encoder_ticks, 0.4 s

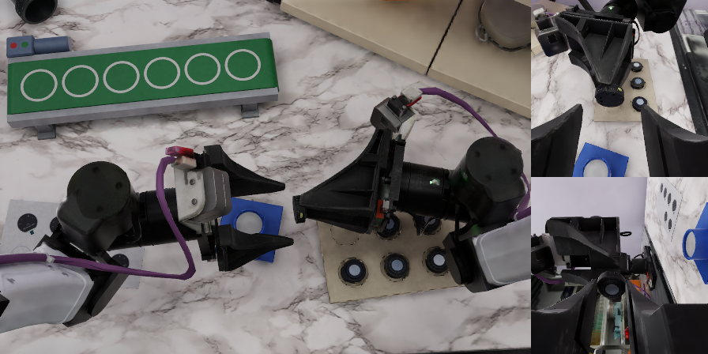R joints 18 113 31 80 -62 89, 269 -37 130, 16 99 -1, -3 -1 -100, 30. L joints -32 97 26 71 49 -1, 251 1 136, 16 -99 -1, -99 -16 1, 56. Camera 23 18 853, 35 0 -94, 3 -100 1
2257,3333,2402,2958,1338,3063,30,1687,3149,2342,2853,2602,2039,56

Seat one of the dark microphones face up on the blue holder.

2257,3330,2402,2954,1338,3063,18,1660,3161,2361,2847,2561,2043,56
